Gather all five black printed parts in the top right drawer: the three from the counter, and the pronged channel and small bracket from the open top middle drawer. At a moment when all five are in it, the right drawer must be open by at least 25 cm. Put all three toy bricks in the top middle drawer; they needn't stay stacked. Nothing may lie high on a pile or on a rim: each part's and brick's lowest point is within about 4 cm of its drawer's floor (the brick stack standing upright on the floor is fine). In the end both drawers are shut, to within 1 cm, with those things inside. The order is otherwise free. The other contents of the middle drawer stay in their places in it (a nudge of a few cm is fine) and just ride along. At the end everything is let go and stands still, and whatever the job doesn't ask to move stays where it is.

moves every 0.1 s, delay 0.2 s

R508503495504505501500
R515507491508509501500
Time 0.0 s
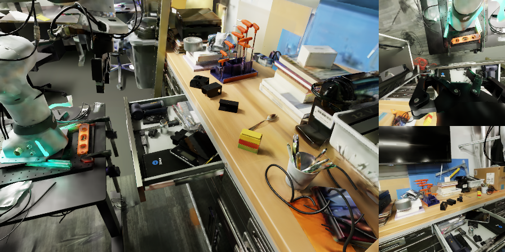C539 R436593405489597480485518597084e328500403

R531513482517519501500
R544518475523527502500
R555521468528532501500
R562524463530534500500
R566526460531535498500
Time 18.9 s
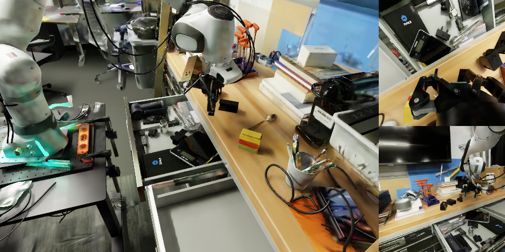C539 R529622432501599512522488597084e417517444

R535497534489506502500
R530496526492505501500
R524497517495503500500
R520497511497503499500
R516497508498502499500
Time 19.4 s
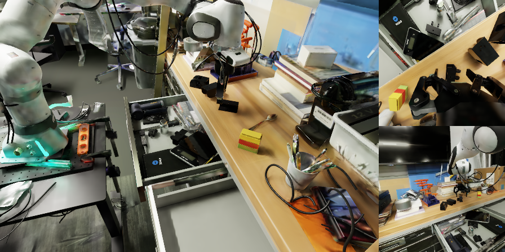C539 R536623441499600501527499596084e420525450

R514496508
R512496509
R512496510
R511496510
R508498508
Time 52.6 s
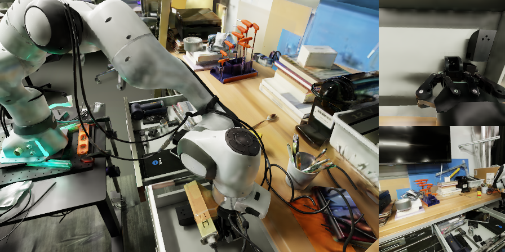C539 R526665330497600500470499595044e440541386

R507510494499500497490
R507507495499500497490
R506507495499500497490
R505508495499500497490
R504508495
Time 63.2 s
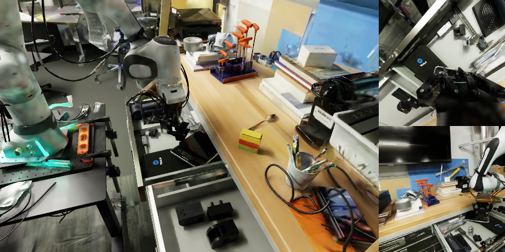C539 R488646413502600501538499592040e404499418

R511495418500481502490
R514496419500481503490
R515498418500481503490
R517500418500481503490
R518501417500481503490
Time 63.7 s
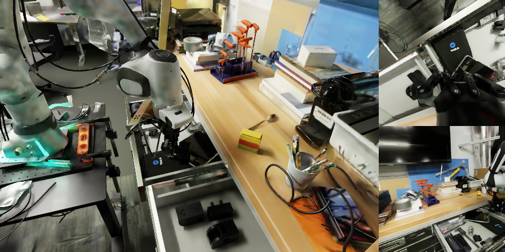C539 R490644380502600500515500599040e408500408

R518502418500481503490
R520502418500481503490
R521502418501481503490e529526466
R523504417500481502490e529530463
R525505416500481501490
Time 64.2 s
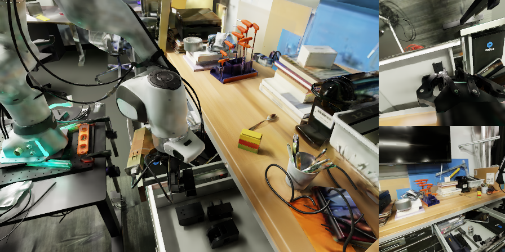C539 R494644344502600499488501599040e416507397

R523520429500484501490
R521534443500487502490
R517549468500492502490
R515558485500495502490
R513553495500497502490
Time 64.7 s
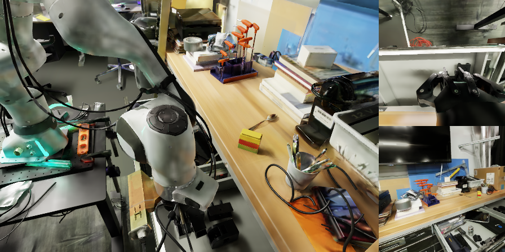C539 R498653321502600499472502596040e425518386

R513545497
R509533498500499501490
R504525499501500501490
R504514498
R505506497
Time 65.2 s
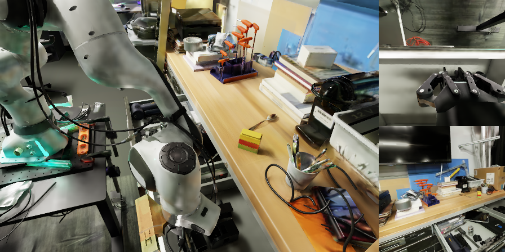C539 R498669322500600500470500596040e431527382

R507502497
R506502498
R506502498
R506502498
R505502498
R504502499
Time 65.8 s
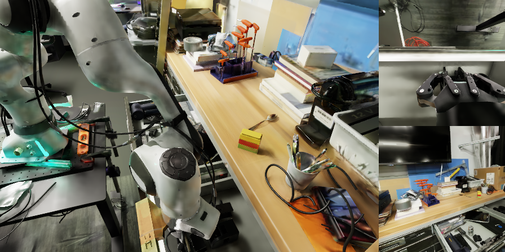C539 R499669321500600500470500596040e432529382

R502501499
hold
hold
R498501501
R498501501
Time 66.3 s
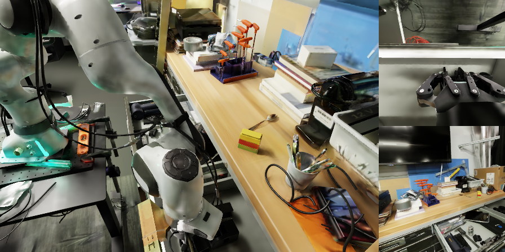C539 R500670321500600500470500595040e433530382

R498501501
R498501501
R498501501
R498501501
R498501501
R498500501500500501520
R498500501500500501520
R495494503501500502520
R494488505502500502514
R493467505502500502506
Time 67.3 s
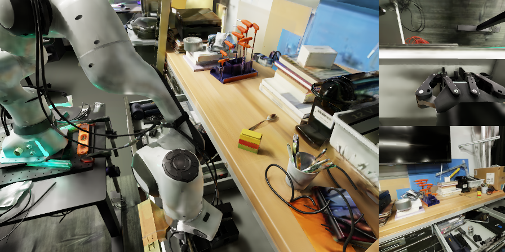C539 R499671321499600501470499595054e432529382

R492449505502500502500
R491438513501498502500
R489435522500495501500
R485447543497489499500
R482459560496484497500
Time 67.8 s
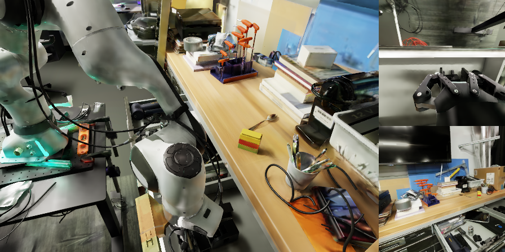C539 R498659323497600505469495595060e429523384

R476472576496480497496
R472480583496477496500
R467484586497475496495
R464485587497474496500
R463485586498474496500
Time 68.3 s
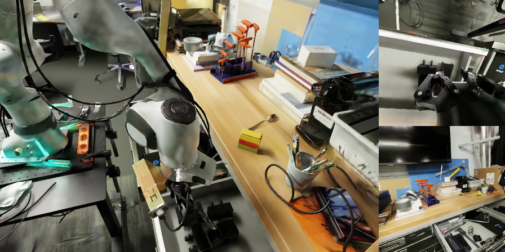C539 R492653352496600503447496584055e419510395

R464484585498474496500
R465484584498474495500
R466484584498474495500
R467484584499474495494
R468485583499475495494
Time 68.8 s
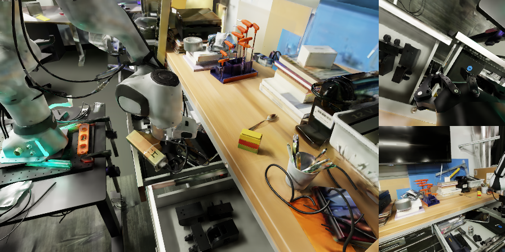C539 R481652385495600501423495564054e409501404

R469485582499476494494
R470486582499476494500
R470487582500477494500
R471487582500477494500
R474497574500479494500
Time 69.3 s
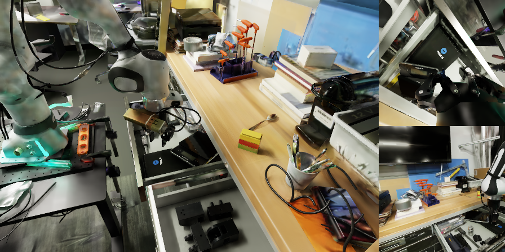C539 R470651418495600501407495537047e402497412

R477506566500481495500
R484519545500487495500
R491529528500492495500
R498529512500496496500
R502525505499498496500
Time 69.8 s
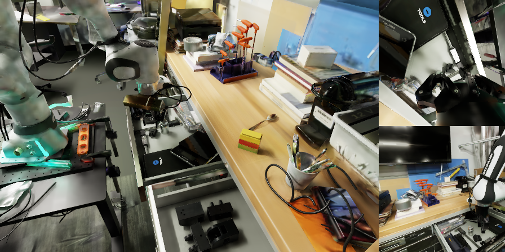C539 R462656439496600501402496519047e401498417

R505514503500498496500
R508504504500498496500e508504498
R508498504500499495500
R508495504500499495500
R507494503501500496500
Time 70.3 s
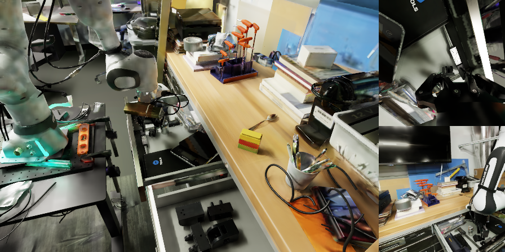C539 R460663439496600499402496517047e408501420

R506494503501500496500
R505495502501500497500
R503496501
R500496500
R499497500
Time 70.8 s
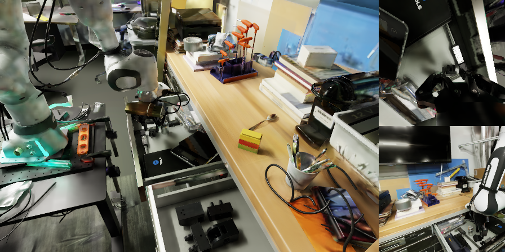C539 R463663440499600500401499517047e408501419

R498497499
R498497499
R497498499
R497499499
R498499499
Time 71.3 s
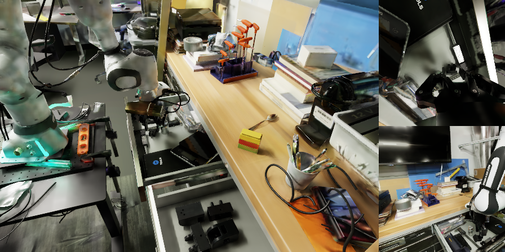C539 R462662440500600500401499517047e408501419

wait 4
R502506499
R503510498500499500500
R503515498
R503520498
R503522499
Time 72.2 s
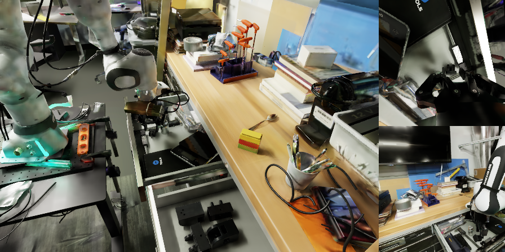C539 R462663439500600501401500517047e409502419

R503523499
R505518499
R506514499
R508510499
R508508499
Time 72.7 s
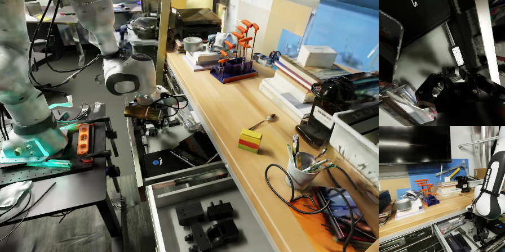C539 R461667439499600501401499517047e412503420

R507508499
R507508499
R506507499
R504506500
R502504500
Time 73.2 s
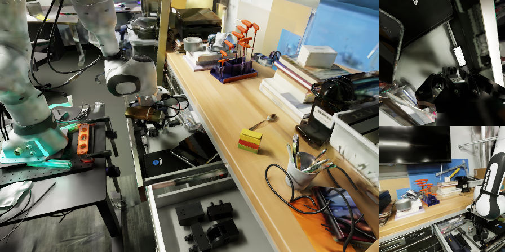C539 R463668439500600501401500517047e413505420

R500503500
hold
hold
hold
hold
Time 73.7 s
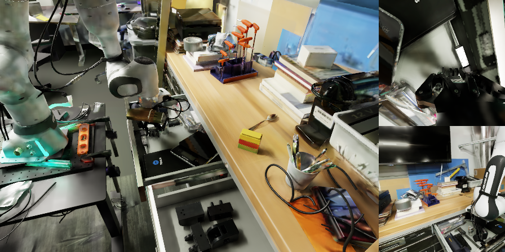C539 R463669439499600500401499517047e415506420

hold
hold
hold
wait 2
R498499500500500500460
R497499500500500500460
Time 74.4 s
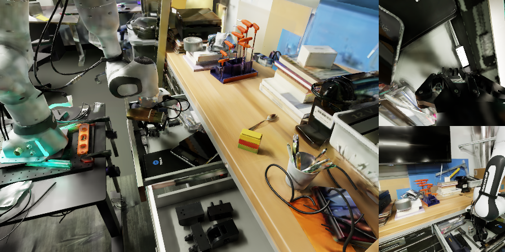C539 R463669439500600500401499516047e415506421

R496499500500500500460
R495499500500500500465
R496499499500500500473
R495499499500500500474
R489491492499500501474
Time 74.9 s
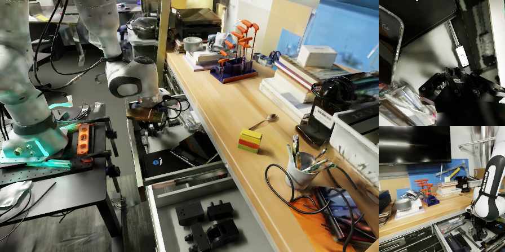C539 R463669439500600500401500516026e414505421

R483484485499500502490
R481464485499500503490
R481445488499500504490
R491432486499502503490
R499426483500504501490
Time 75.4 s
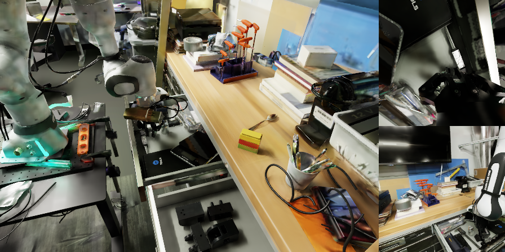C539 R460664436498600499401498515026e408502418

R511440465501509499490
R519456448501513499490
R524475430501517499490
R527488421501519501490
R529495419501520502490
